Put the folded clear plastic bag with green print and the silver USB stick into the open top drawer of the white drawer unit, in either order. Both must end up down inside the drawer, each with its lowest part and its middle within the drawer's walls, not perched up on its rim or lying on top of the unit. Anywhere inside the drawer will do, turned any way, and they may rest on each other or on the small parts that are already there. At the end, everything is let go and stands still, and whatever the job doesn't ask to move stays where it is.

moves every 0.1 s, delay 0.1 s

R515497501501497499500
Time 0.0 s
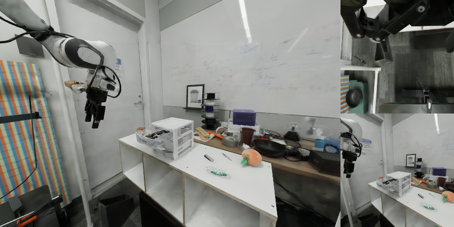C511 R408539366470595491424481562088e384426271

R530495503501494499500
R537494503502493498500
R545493504501492498500
R548493504501490498500
R551492505500489498500
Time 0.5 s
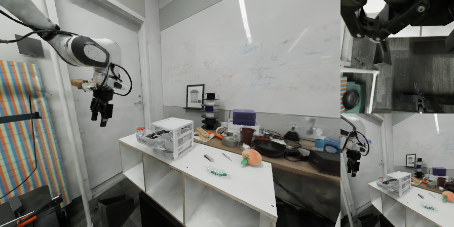C511 R419537367473596493419481556088e387426273

R540493503499491499500
R541493503499491500500
R543493503499490499500
R548492503500489499500
R540493502499491499500
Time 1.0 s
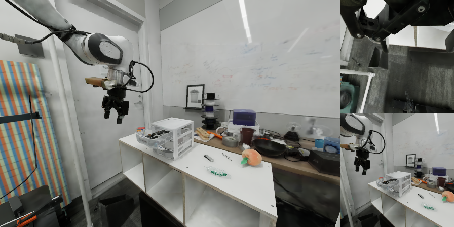C511 R435535369476597493413482547088e391427278

R541494502499491499500
R543494502499490499500
R548494503499489499500
R540494502499491500500
R542495502499491499500
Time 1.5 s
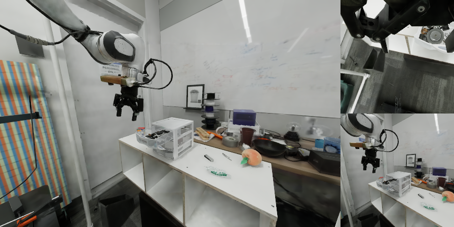C511 R448534370479597493409483538088e396428282

R544496502499490499500
R549496503499489499500
R540497502499491499500
R542498502499491499491
R544498503499490499491
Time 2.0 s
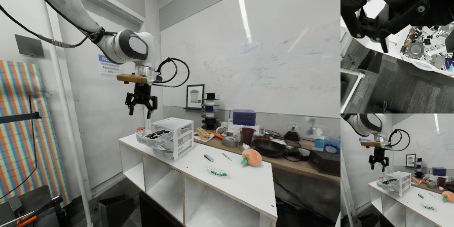C511 R464533371482598493405485528086e402430289

R549498503499489499493
R541498502499491499500
R543500502499491499495
R544501502499491499495
R549501503500489499495
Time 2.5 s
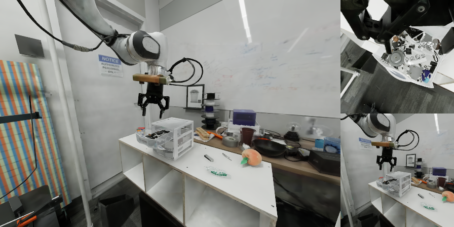C511 R479533373485599494402487517074e409433294

R541500502499491499500
R543502502499491499495
R545504503499490499495
R549505504499489499500
R541504502499491499500
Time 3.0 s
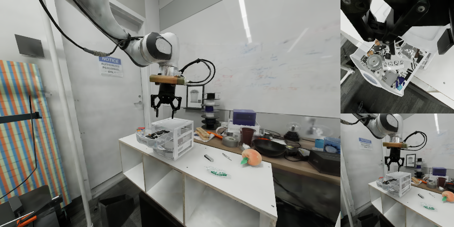C511 R494534374488599495401489506069e416438299

R542506502499491499494
R544508503499491499494
R549509504500490499500
R541508503499491499500
R542512502499491499495
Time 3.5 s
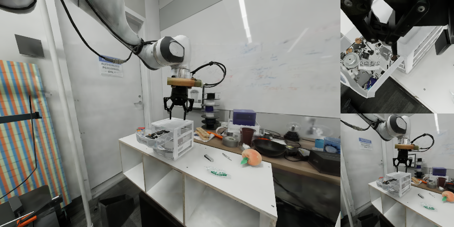C511 R509538376491600496400491496063e424444304

R542514503499490499495
R546516504500489499500
R539514503499491499500
R539518503500491499500
R539522504500491499500
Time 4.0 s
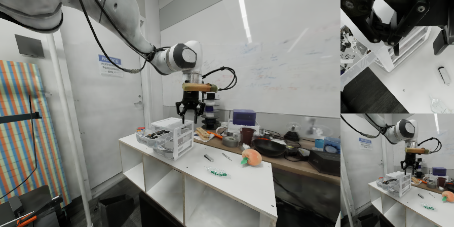C511 R522543377494600496401493486058e432453308

R541525505500489498500
R534521505500491499500
R533526505501491498500
R533530506502491498500
R535535506502490497500
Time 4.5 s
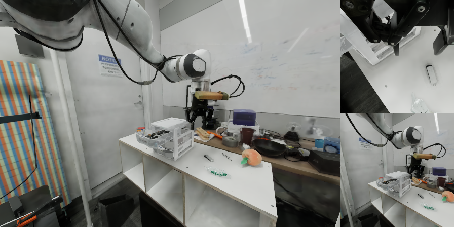C511 R533552377495600497403494476058e439463311

R530530506502491497500
R527534506502491497500
R523536506502491497500
R521536506502491497500
R519534505502491497500
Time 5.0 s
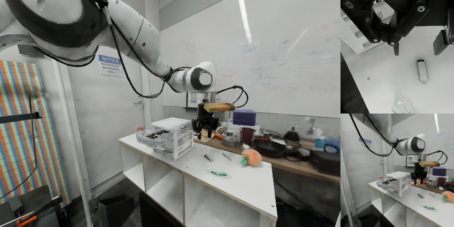C511 R540565378497600498406497466058e445471313

R515523504502493497500
R512519504502495498500
R510515503501497498500
R508514503
R508513503
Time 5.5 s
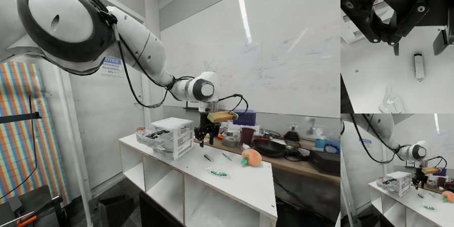C511 R543573378498600499408498462058e447477314

R507513503
R508512503
R508511503
R508511502
R507509502
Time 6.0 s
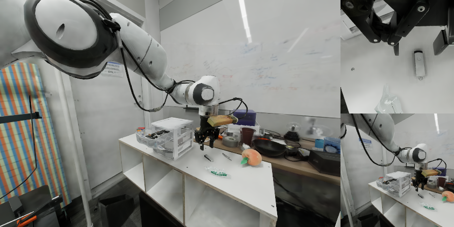C511 R543577379498600499408498462058e448479314

R507507502
R506504502
R506502502
R506501502
R506501502
R506501502
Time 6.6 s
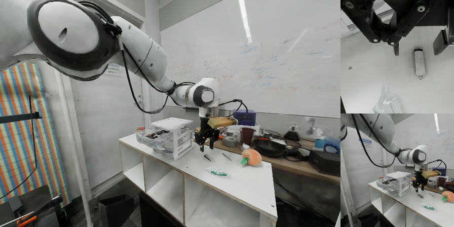C511 R543579379499600499408498462058e448480314

R505502501
R504502501
R502502500
hold
hold
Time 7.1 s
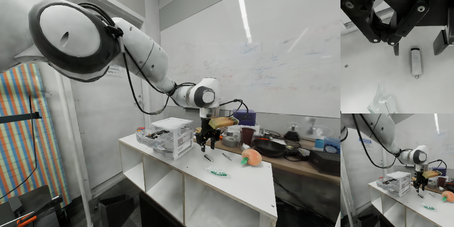C511 R545579379500600500408500461058e449481314

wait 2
R501508499
R503515498
R504520498
R505521497500499500500
R505516498
R504513499
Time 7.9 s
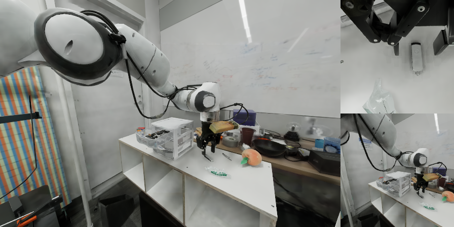C511 R545585378499600499408499460058e450484314

R503510501
R502509501
R501509501
R501510501
R501508500
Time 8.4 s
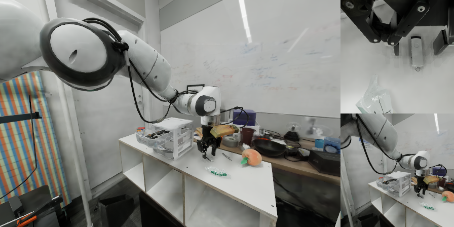C511 R546589378500600499408499460058e451487315

R501505500
R501503500
hold
hold
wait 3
R500500500500500500460
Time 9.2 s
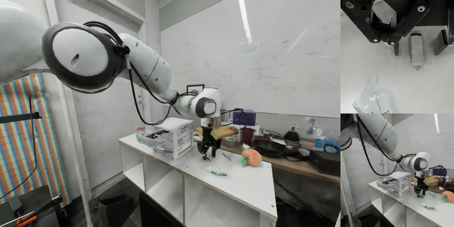C511 R546590378500600500408500460058e451488315

R500500500500500500460
R500500500500500500460
R500500500500500500460
R500500500500500500465
R500500500500500500475
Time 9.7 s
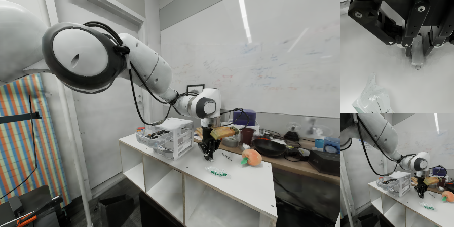C511 R546590378500600500408500460017e451487315

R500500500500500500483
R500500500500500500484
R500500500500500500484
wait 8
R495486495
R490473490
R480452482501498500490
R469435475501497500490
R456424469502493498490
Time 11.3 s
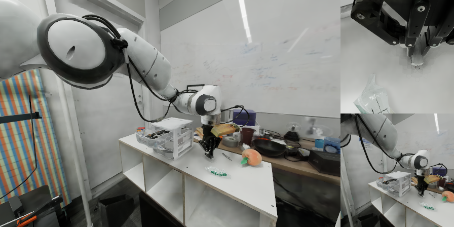C511 R547583378502600501409502458017e449481313

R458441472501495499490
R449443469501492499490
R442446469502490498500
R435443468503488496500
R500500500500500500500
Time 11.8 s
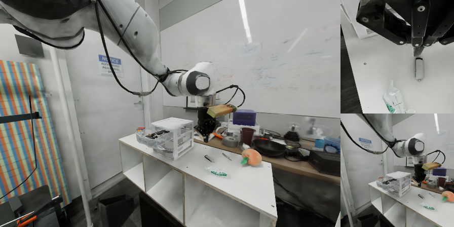C511 R537561373506600506415508449000e441460307

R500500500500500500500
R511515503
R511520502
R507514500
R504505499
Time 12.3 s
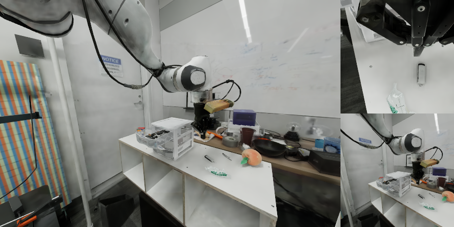C511 R537561373506600506415509447000e438456305

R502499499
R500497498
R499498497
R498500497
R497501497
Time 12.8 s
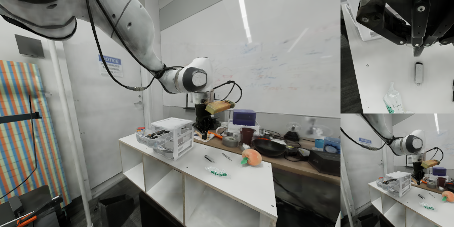C511 R538560374507600507415510448000e439457305

R496501497
R497500498
R498500498
R498500499
R499499499
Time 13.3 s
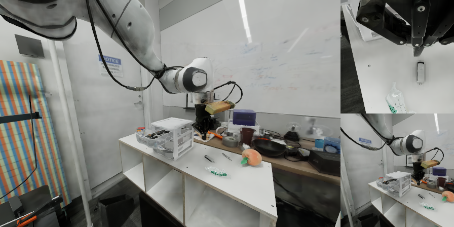C511 R537561373506600506415508449000e439457305

hold
hold
R504506502499501501540
R509514504498503502540
R517526508497504503540
R525537513497506504540
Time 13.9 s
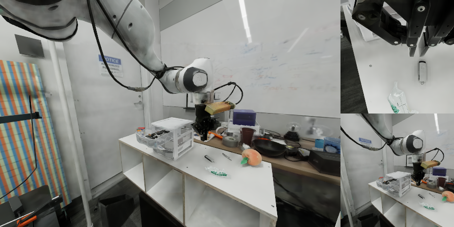C511 R538562373504600504413506450022e441460306

R524534513497505503532
R523540514498504502522
R521541513498504502512
R518540513498504502500
R515529511498503501500
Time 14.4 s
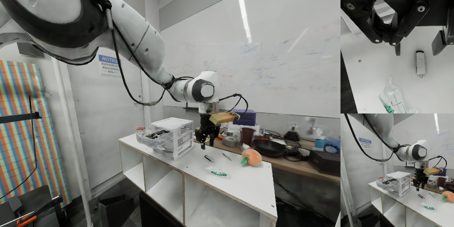C511 R543576375499600500410500456053e447473311

R512526510
R509522508
R507521507
R506519505
R505517504
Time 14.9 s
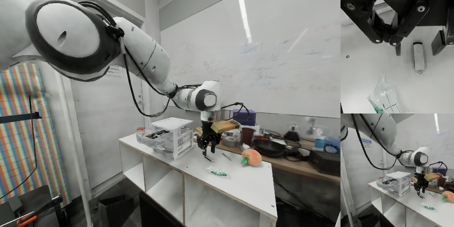C511 R545584376498600499410498457053e450482313

R505515504
R505514505
R506514505
R506514505
R506513505
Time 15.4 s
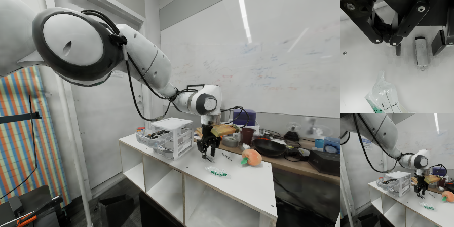C511 R544587376497600498410497457053e451484313

R507510506502499497500
R507507506502499497500
R508506506502499497500
R507505506502499497500
R507505506502499497500
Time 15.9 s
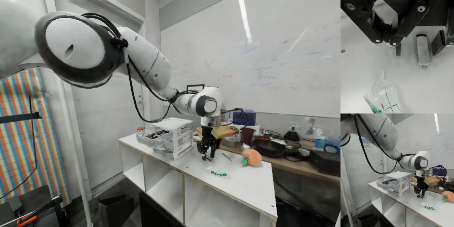C511 R545589376498600499410497457053e451485313

R506505505
R504504503
R502502502
hold
hold
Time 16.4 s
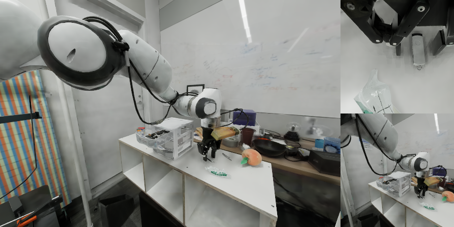C511 R546590377500600500410500457053e451486314

hold
hold
hold
hold
hold
R499500500500501501460
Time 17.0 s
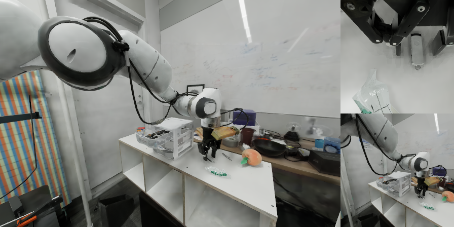C511 R546590377500600500410500456053e451486314

R499500500500501501460
R499500500500501501460
R498500500500501501460
R498500500500501501470
R498500500500501501480
